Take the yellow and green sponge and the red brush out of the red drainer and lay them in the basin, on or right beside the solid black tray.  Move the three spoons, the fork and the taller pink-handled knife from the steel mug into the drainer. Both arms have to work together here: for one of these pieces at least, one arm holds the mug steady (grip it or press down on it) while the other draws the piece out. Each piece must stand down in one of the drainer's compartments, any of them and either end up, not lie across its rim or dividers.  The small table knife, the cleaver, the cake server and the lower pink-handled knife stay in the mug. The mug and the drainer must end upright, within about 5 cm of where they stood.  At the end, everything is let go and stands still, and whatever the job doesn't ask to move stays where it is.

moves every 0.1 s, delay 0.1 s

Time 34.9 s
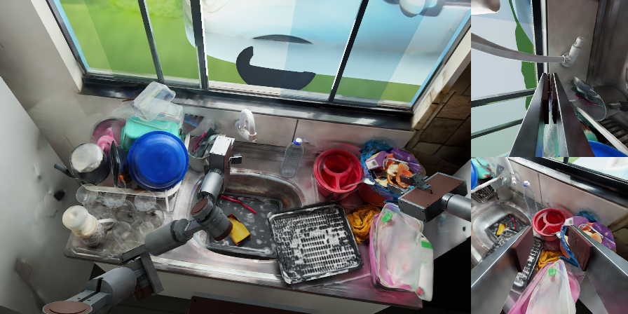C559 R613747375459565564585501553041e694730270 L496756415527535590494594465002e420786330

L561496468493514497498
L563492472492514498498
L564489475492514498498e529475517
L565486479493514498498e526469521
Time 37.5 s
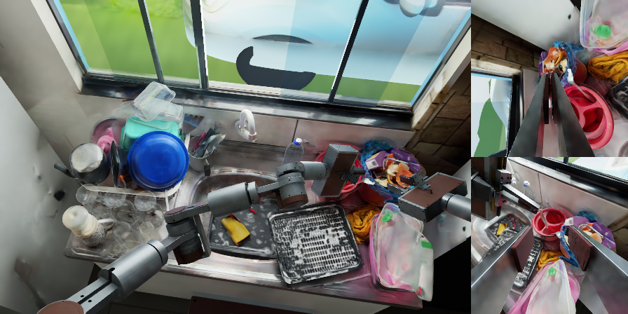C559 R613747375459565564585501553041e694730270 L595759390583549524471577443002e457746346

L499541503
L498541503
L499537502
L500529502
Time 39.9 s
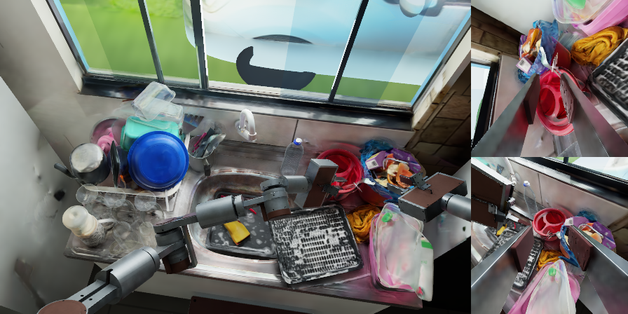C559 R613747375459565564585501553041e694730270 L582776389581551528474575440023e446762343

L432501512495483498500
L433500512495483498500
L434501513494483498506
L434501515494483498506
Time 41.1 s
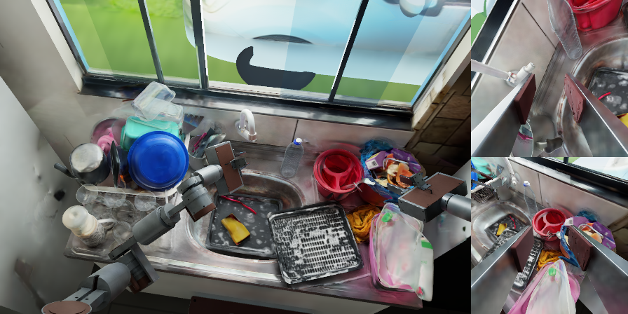C559 R613747375459565564585501553041e694730270 L502776414552560561533553421034e411783334

L449500538490484500500
L454501536490484499500
L471507531492487499500
L485513528494490499500
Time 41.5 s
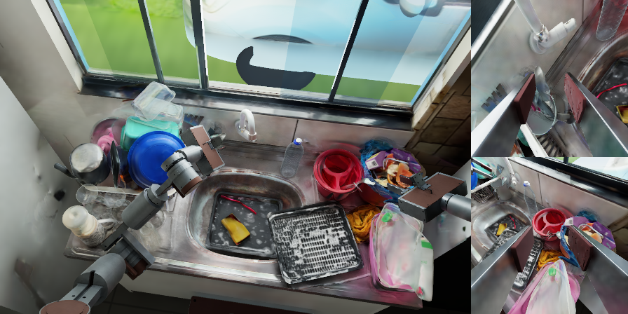C559 R613747375459565564585501553041e694730270 L481777429538568562551541424034e406777340

L498513519497495499500
L504511512
L503506506e498497502
L500501502e496497502
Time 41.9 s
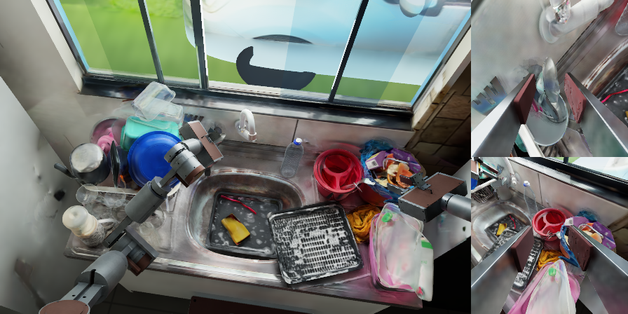C559 R613747375459565564585501553041e694730270 L480783436534571562556537426034e408775341

hold
hold
hold
L504506506501499501500
L508513512501498502500
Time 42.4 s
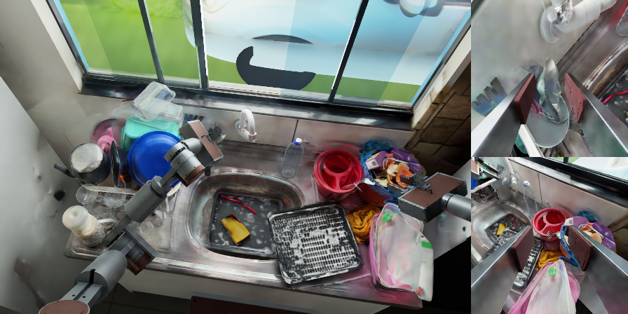C559 R613747375459565564585501553041e694730270 L480783437534571562557537427034e407775342

L508513511
L506511510
L505510509
L505509509
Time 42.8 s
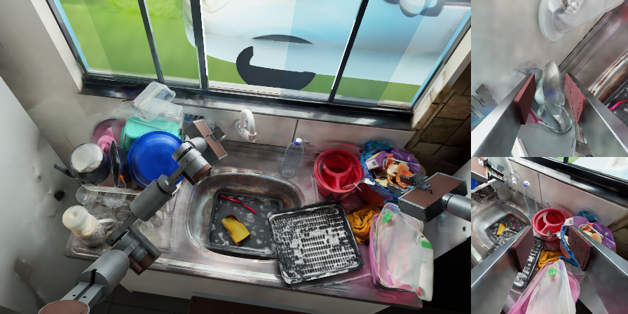C559 R613747375459565564585501553041e694730270 L482788442532571563557538428034e410775342

L503505505500500500476
L501502501500500500476
L500500500500500500485
L500500500500500500485
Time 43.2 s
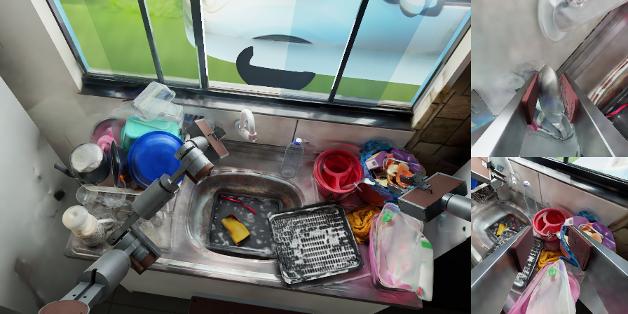C559 R613747375459565564585501553041e694730270 L483790444532571563558538428025e411774342

L500500500500500500485
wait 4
L502490501
L505480502
L506469503
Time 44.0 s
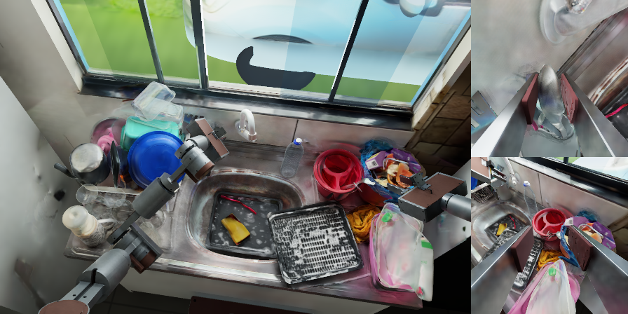C559 R613747375459565564585501553041e694730270 L484788444532571563557538428025e412773343

L506464502
L504453502
L502445501
L503443492501501499490e500469519
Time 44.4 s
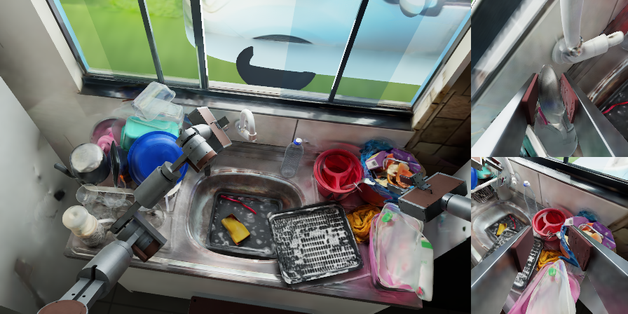C559 R613747375459565564585501553041e694730270 L486771444532571563557539427025e415765349

L504447483500502499490e498473516
L504468462500504497490
L507487444501506494490
L509501437501508493490
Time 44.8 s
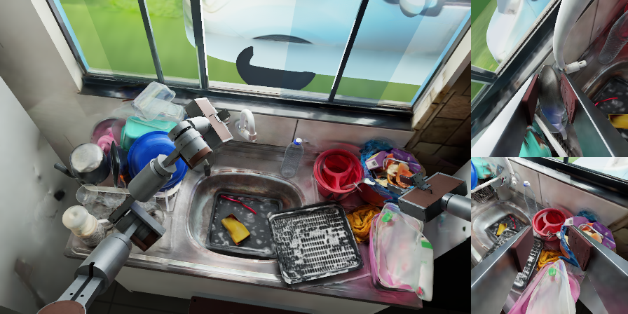C559 R613747375459565564585501553041e694730270 L489752433538569562555537425025e414759353

L510502438501508492490
L522503444501508492490e497524483
L535503449500508493490e506518486
L546501460501508493490
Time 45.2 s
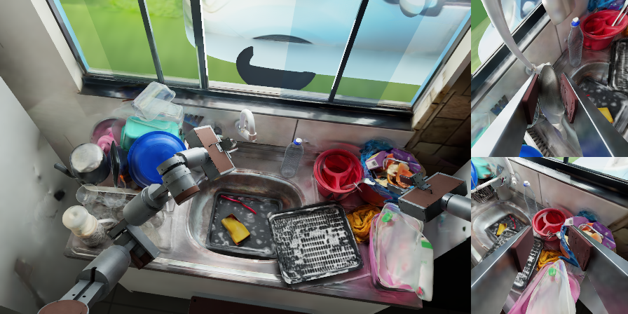C559 R613747375459565564585501553041e694730270 L496753408552563558550532420025e413771345

L555499468501507493490
L558499472501507493490
L560498474501508493490e521501496
L561496483501508493490e518495502
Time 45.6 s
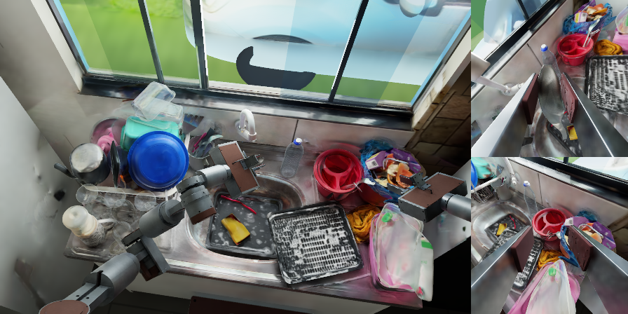C559 R613747375459565564585501553041e694730270 L519753395564556552544529415025e423775340

L562494491501508493490
L563491497501507492490
L563490501501507493490e522483508
L563489503501507493490e520477512
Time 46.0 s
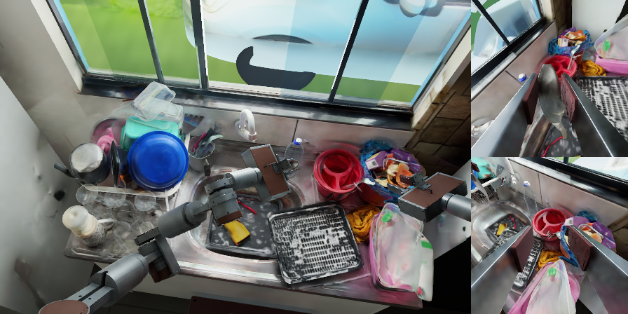C559 R613747375459565564585501553041e694730270 L545751392575548545538525411025e433772340

L562489505501507493490
L563489504501508493490
L563488504501507493490e526472508
L559488504501506493490e524468510
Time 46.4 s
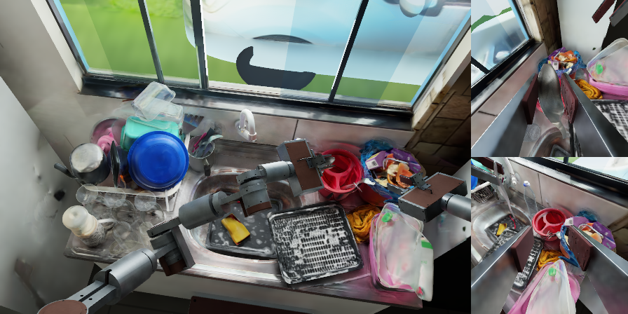C559 R613747375459565564585501553041e694730270 L572747394584539537530523408025e444763343

L555489505502507494490
L545491503501506495490
L538493501500504495490
L527495500500503497490e513478504
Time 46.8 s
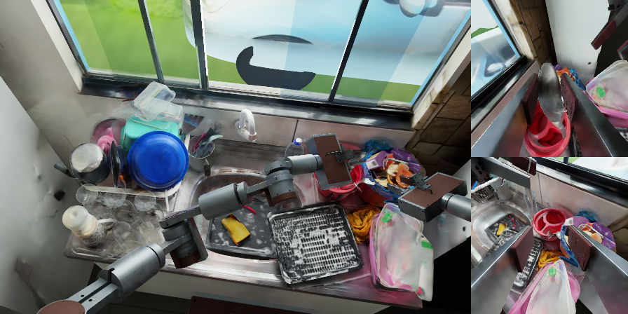C559 R613747375459565564585501553041e694730270 L593744396590532530524522405025e454752345

L518496500500502498490e506478507
L509497501
L502499500
hold
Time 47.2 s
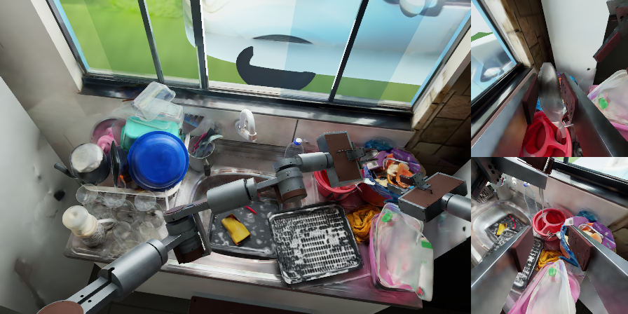C559 R613747375459565564585501553041e694730270 L600742396592529528522522405025e457745347

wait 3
L500510500503501499490
L500520500506502499490
L499530500507502499490
L498534500508502498490
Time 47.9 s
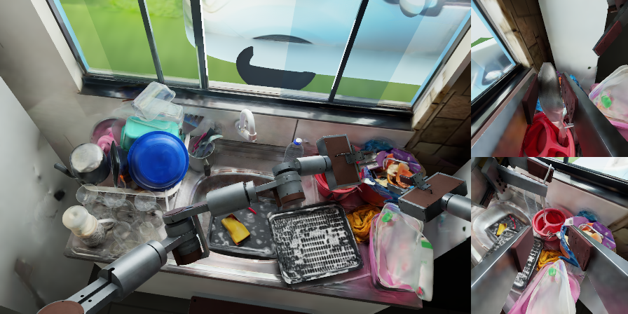C559 R613747375459565564585501553041e694730270 L600746395593526528521527406025e456749346

L497541501505502499490
L497545502
L497541502e500521487
L497536502e501520486
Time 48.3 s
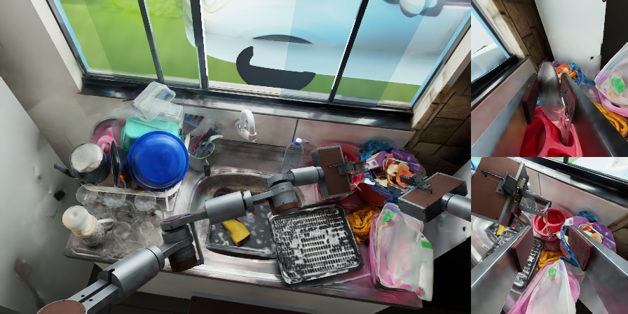C559 R613747375459565564585501553041e694730270 L599763396593523528519533408025e453756343

L498528501
L499521501
L499517500
L499515500
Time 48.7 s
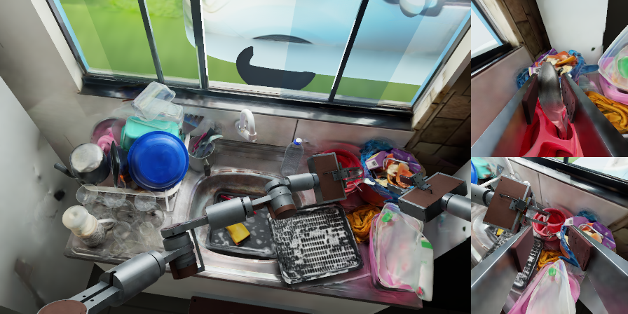C559 R613747375459565564585501553041e694730270 L598774397593523528519532407025e453761340

L499509501
L500502500e502504496
Le502504496
hold
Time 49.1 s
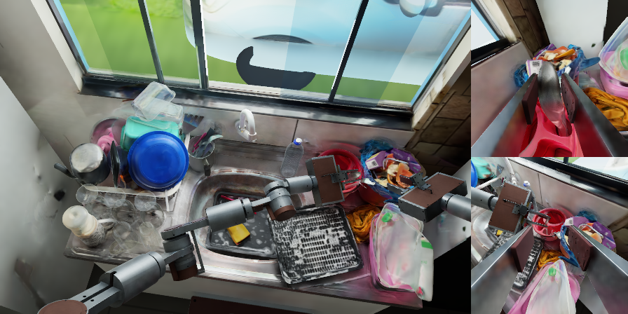C559 R613747375459565564585501553041e694730270 L598778397593523528519533408025e453762339

hold
hold
L500500500500500500516
L500500500500500500516
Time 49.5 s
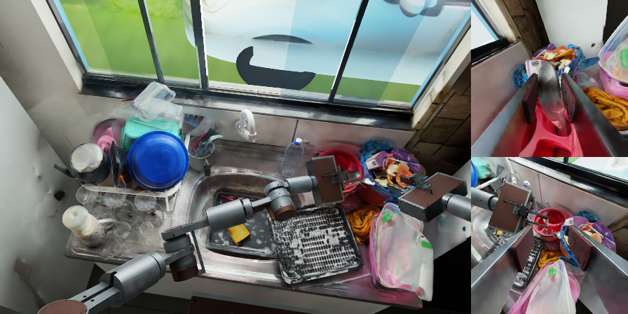C559 R613747375459565564585501553041e694730270 L598778397593524528519533408029e453762339

L500500500500500500508
hold
hold
hold
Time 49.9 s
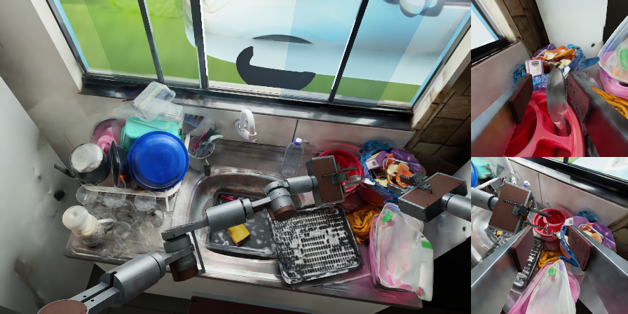C559 R613747375459565564585501553041e694730270 L598778397593524528519533408040e453763339

L490495498
L482489495
L466491497500498501500
L455491498501496503500
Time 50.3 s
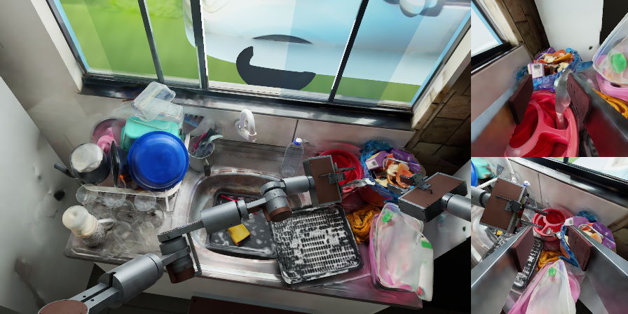C559 R613747375459565564585501553041e694730270 L593774395593523527519533408040e448767338

L443502505501493506500
L437509511501491508500
L434512514501490509500
L435510514501491509500
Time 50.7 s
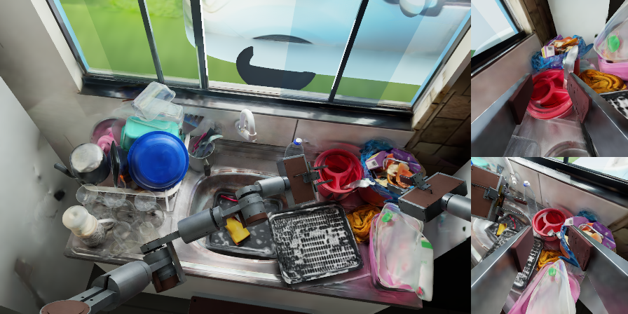C559 R613747375459565564585501553041e694730270 L569774397588531537526536410040e434779334

L435509516501491509495
L435509518500491510495
L436507520500492511500
L436504522500492511500
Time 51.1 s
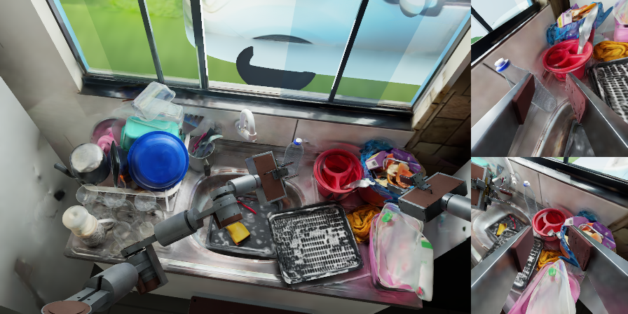C559 R613747375459565564585501553041e694730270 L542778404577542548531541414036e419782334

L437501526499493511500
L439500528498493512500
L440498531498494513494
L440497532497494513494
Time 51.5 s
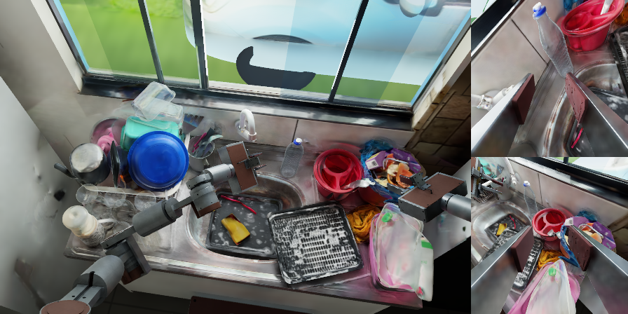C559 R613747375459565564585501553041e694730270 L516779414563556554533544416034e405777340

L441496533497494514495
L442496534497494514500
L446496534496494515500
L450497532496494515500
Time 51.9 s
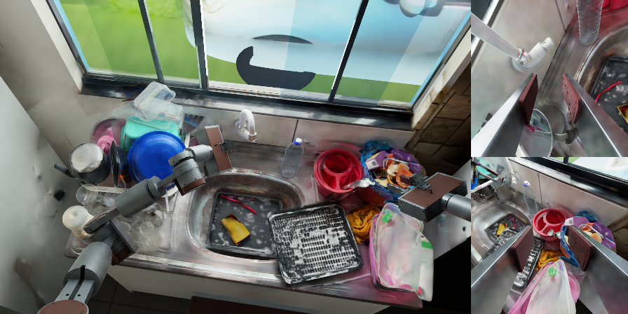C559 R613747375459565564585501553041e694730270 L491779428545570556531546417029e396764349

L466503528497495512500
L481510524498496510500
L495512517499498505500
L503512511
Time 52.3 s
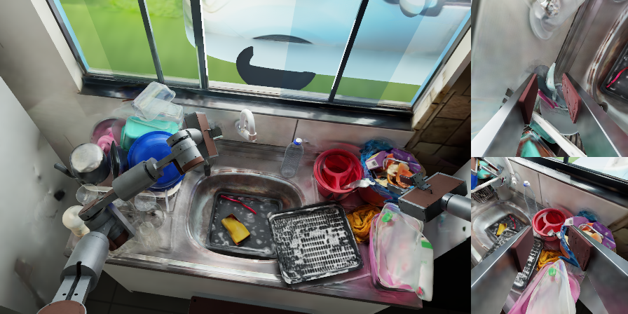C559 R613747375459565564585501553041e694730270 L478781439529578555529547417028e395755354

L503507505
L501502501
hold
hold
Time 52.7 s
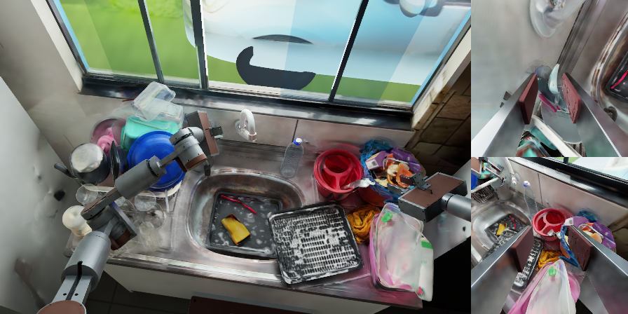C559 R613747375459565564585501553041e694730270 L479783441528578555529548417028e396754355

L501505502498504499500
L503510503496509498500
L503511504496508498500
L502510505497506498500
L503510505498503498500
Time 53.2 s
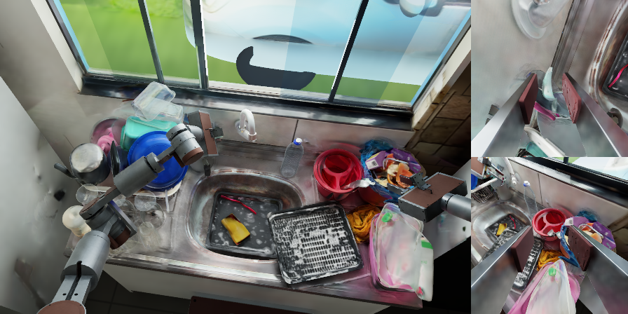C559 R613747375459565564585501553041e694730270 L481788442536580548520543412028e396754355

L504509505
L504509505
L504509505
L503505503500500500478
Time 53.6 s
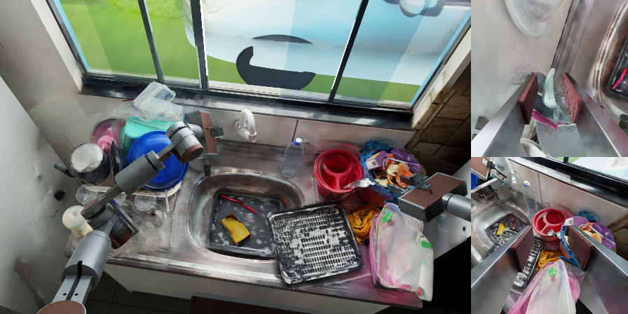C559 R613747375459565564585501553041e694730270 L482791445537580546520542411028e397754355

L501501501500500500478
L500500500500500500490
L500500500500500500491
L500500500500500500491
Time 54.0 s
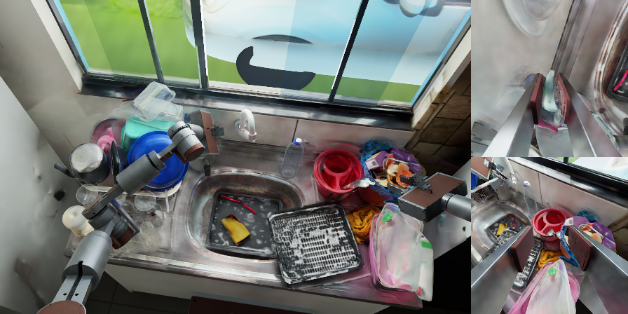C559 R613747375459565564585501553041e694730270 L482792445537580546520542411016e398754355

hold
hold
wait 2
L505491498501499497490
L511482495502498493490
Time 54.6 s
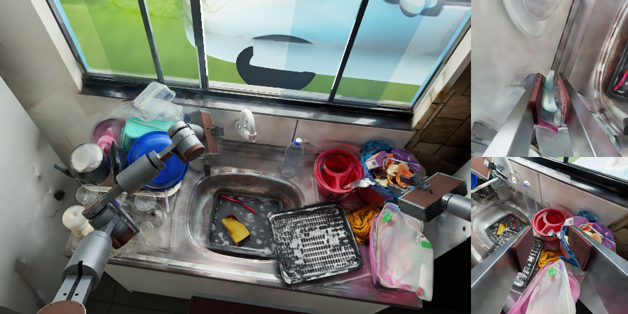C559 R613747375459565564585501553041e694730270 L482791445538580547520542412016e397754355

L514475494502498490490
L514471494502498489490
L507460496501498494490
L502451497
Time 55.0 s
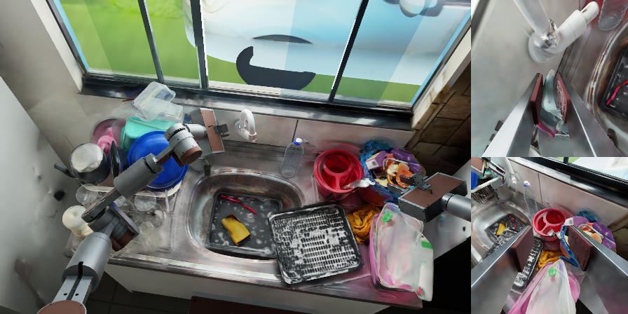C559 R613747375459565564585501553041e694730270 L488780442546573550528541413016e397755354

L499444497
L498442496
L503457474500502499490
L510472452499504498490
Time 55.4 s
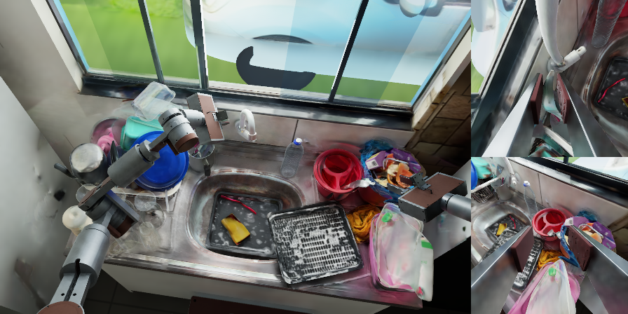C559 R613747375459565564585501553041e694730270 L488758439547572550528541413016e397746359

L514487441499505497490
L517494439500505496490
L525498442501506496490
L533499446502507496490
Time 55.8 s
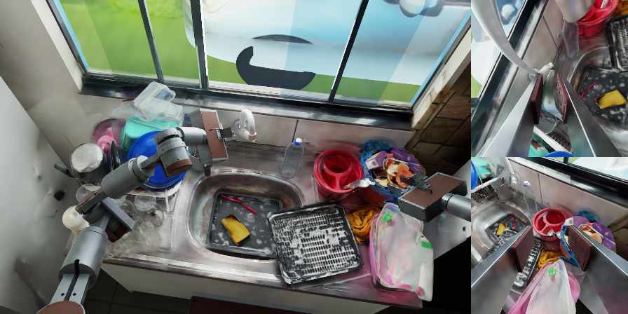C559 R613747375459565564585501553041e694730270 L495752415554570546524540412016e396749357

L546498457502506495490
L555497468502506496490
L562495479501506497490
L564494486501505497490
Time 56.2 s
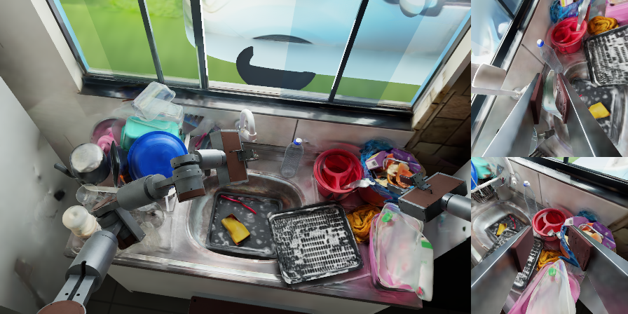C559 R613747375459565564585501553041e694730270 L514751399562566543518541411016e407754356

L565493491501504497490e554499496
L566493495501504497490e554496495
L567493498500505497490
L565492500500505497490
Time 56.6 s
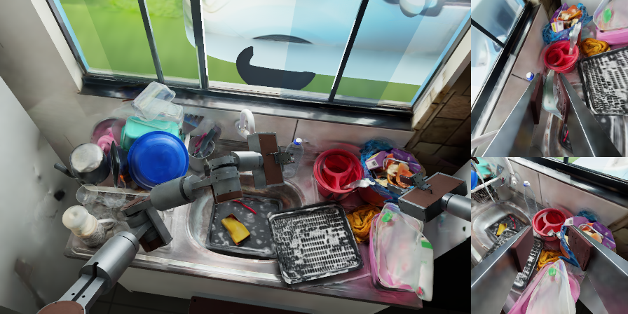C559 R613747375459565564585501553041e694730270 L542749397567563539515541410016e428751355

L565490502501504497490
L565490504501504497490
L562491505501505495490
L558492505502505494490
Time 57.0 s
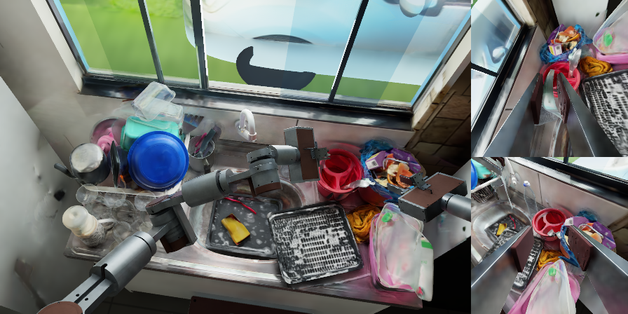C559 R613747375459565564585501553041e694730270 L569746399572559536511541410016e446743353

L548494506502504493490e523484494
L540495505502504492490e516488495
L527498505502502494490
L519499503502501495490
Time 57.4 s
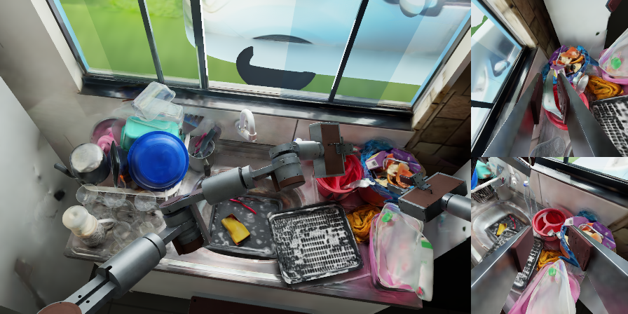C559 R613747375459565564585501553041e694730270 L588744402580550533510544410016e456738350

L509499502501501497490
L502500500
hold
hold
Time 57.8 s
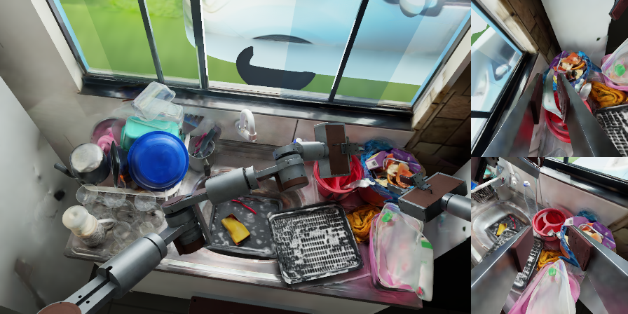C559 R613747375459565564585501553041e694730270 L591744402582547533510544411016e457737350

hold
L500509500500499498490
L499519500499499496490
L498529500498498494490
L497535501498498493490
L498541499499499496490
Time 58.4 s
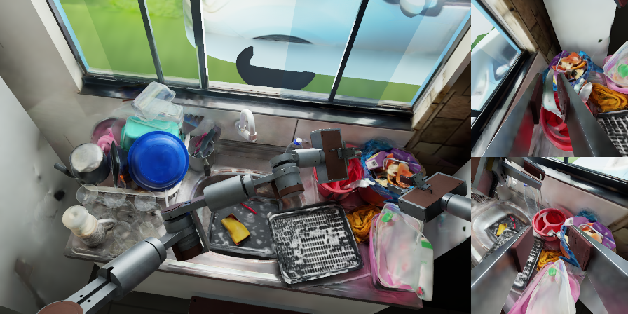C559 R613747375459565564585501553041e694730270 L591751402585541534515542411016e455746347

L498544498
L498541498
L499537498
L499530499
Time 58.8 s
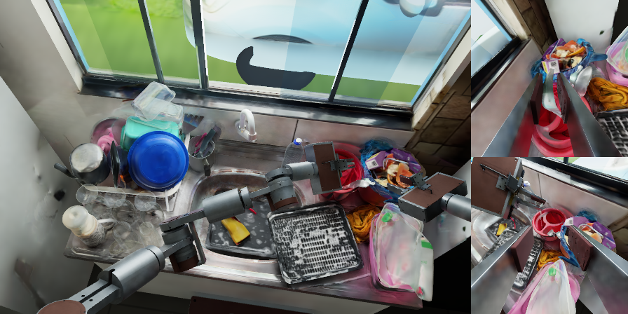C559 R613747375459565564585501553041e694730270 L591768402585539534517541410016e453756343

L499523499
L499518499
L498515499
L499508499
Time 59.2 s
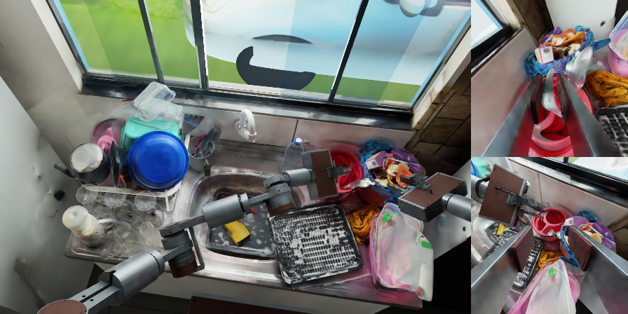C559 R613747375459565564585501553041e694730270 L590777401585539534517541410016e452761341

L500503500
hold
hold
hold
